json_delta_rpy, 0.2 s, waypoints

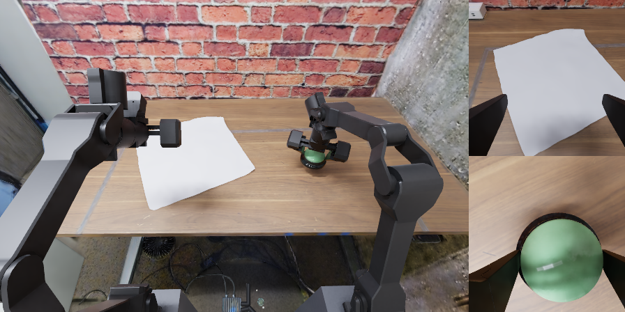R 456 -243 82, 31 -16 -94, -43 -90 2, 71. L 354 246 280, 76 -2 -65, -3 -100 -1, 86. Camera -73 37 642, 69 0 -73, -2 -100 -1

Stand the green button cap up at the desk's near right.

{"right": {"position": {"x": -36.3, "y": -51.2, "z": -1.8}, "rotation": {"roll": 0.0, "pitch": 0.1, "yaw": -9.4}, "grip": 0.75}, "left": {"rotation": {"roll": 0.0, "pitch": 0.0, "yaw": 0.1}}}
